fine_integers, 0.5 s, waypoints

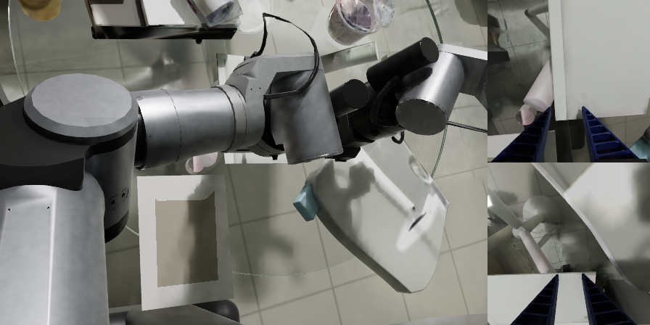R 336 -221 25, 0 7 -100, -100 0 0, 34. L 326 -74 28, 14 -8 -99, 0 -100 8, 44. Camera 147 195 720, 19 -37 -91, -8 -93 36
33573,-22080,2524,-21855,21877,732,3359,32576,-7402,2780,30527,135,2156,4432

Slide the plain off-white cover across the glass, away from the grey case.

33597,-21815,1117,-21878,21851,746,3454,32467,-7602,1378,30547,111,2129,4300
